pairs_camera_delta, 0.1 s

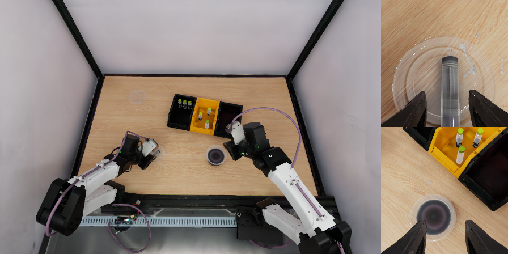R 158 64 853, -39 -12 91, 83 -48 29, 37. L -186 134 1001, 44 2 90, 69 63 -35, 37. Camera 968, 0 -49 -87

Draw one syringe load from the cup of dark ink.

R: position x=+0 y=+0 z=+0 grip=-1 | L: grip=-4
